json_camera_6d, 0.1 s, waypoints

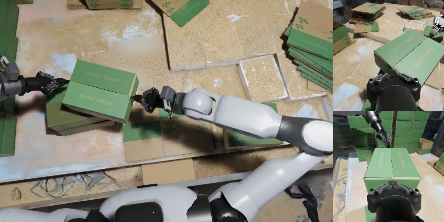R -135 -52 960, -80 -12 58, 28 -94 19, 0. L -390 -117 982, 62 -15 77, 54 80 -27, 0. Camera 1208, 0 -28 -96
{"right": {"position": [-0.135, -0.052, 0.960], "rotation": [-0.527, -0.314, -0.789, 0.278, -0.942, 0.190], "gripper": 0.000}, "left": {"position": [-0.390, -0.117, 0.982], "rotation": [0.572, -0.581, -0.578, 0.537, 0.799, -0.272], "gripper": 0.000}}

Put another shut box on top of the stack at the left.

{"right": {"position": [-0.160, -0.063, 0.958], "rotation": [-0.518, -0.309, -0.798, 0.277, -0.943, 0.185], "gripper": 0.000}, "left": {"position": [-0.405, -0.104, 0.973], "rotation": [0.608, -0.545, -0.577, 0.535, 0.818, -0.211], "gripper": 0.000}}
